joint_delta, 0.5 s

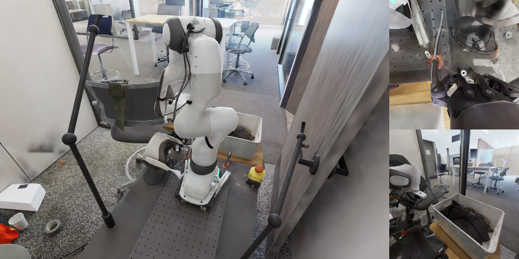R joints 34 13 13 -163 33 161 17, 173 224 122, -31 2 -95, 4 100 1, 32. Camera -595 -167 926, 75 27 -61, 35 -94 1

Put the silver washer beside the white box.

R502510497504495505507468
